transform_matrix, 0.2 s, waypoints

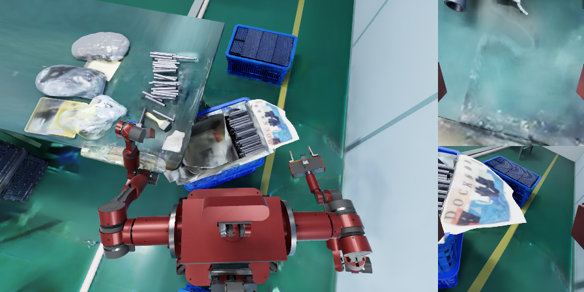R 382 -413 -20, 93 2 -38, 14 -95 28, 92. L 470 430 53, 28 3 -96, 1 -100 -3, 91. Camera 1 35 1124, 35 0 -94, -3 -100 -1
right matrix: 0.353 0.141 0.925 0.382 0.315 -0.949 0.025 -0.413 0.881 0.283 -0.379 -0.020; gripper: 0.092
left matrix: 0.959 0.009 0.283 0.470 0.001 -1.000 0.029 0.430 0.283 -0.027 -0.959 0.053; gripper: 0.091

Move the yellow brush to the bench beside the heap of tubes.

left matrix: 0.959 0.009 0.283 0.472 0.001 -1.000 0.029 0.429 0.283 -0.027 -0.959 0.054
